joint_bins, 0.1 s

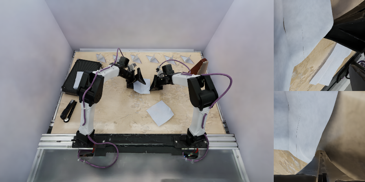R joints 17 117 69 -13 -35 28, 365 -77 15, 20 65 -73, 4 -75 -66, 0. L joints -24 127 92 -30 43 -35, 375 0 55, 0 -74 -67, 3 -67 74, 86. Camera -106 21 856, 48 0 -88, 0 -100 0

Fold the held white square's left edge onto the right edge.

128 128 128 128 128 128 0 125 130 128 134 126 124 254
